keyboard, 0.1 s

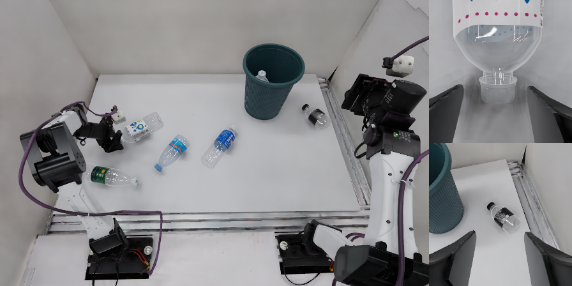R 411 502 465, 20 26 95, 98 2 -21, 50. L -389 825 510, 52 76 38, 58 0 -81, 67. Camera 854, 0 86 52, 100 -1 0

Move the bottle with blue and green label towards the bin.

L> x5
